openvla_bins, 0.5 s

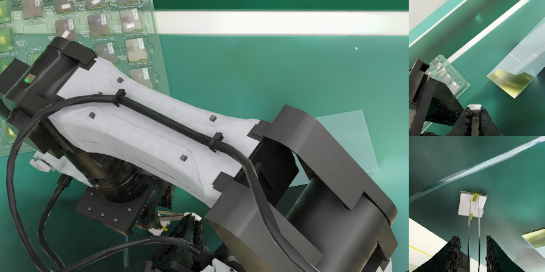R -52 83 824, 29 48 83, 46 -83 32, 24. L -15 92 762, 22 -76 62, 76 53 38, 9. Camera 854, 4 -33 -94

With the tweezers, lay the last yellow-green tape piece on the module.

128 129 128 126 126 128 66 127 128 129 128 124 130 0
